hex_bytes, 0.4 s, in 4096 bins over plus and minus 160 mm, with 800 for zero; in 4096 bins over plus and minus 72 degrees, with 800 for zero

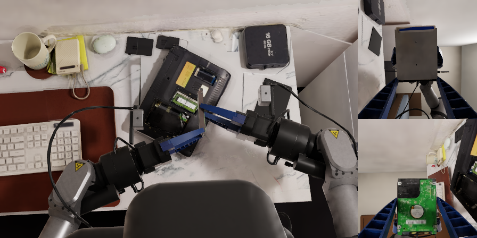R 60 998 208, -93 2 36, 2 100 0, 73. L 44 998 153, 92 -2 39, -2 -100 0, 70. Camera 1188, 0 98 19, 100 0 0

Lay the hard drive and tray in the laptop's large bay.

8008008008008008006E57FE7FB8017F97FB804788
